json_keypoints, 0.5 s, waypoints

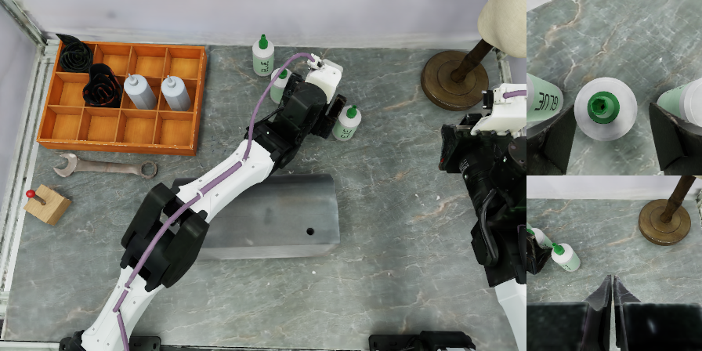R 378 -310 263, 93 -1 -36, -1 -100 1, 0. L 522 -114 62, 75 -43 -51, -50 -87 0, 73. Camera 116 2 866, 29 0 -96, -1 -100 0
{"right": {"points": [266.2, -308.3, 306.3, 378.1, -299.7, 262.8, 377.9, -319.7, 262.9]}, "left": {"points": [432.2, -63.3, 123.4, 498.5, -154.8, 61.6, 544.9, -73.9, 62.1]}}

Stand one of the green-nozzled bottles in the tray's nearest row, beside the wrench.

{"right": {"points": [266.2, -308.8, 306.0, 378.2, -299.6, 262.8, 378.1, -319.6, 262.8]}, "left": {"points": [444.0, -66.5, 116.6, 510.0, -157.9, 54.3, 556.5, -76.7, 54.8]}}
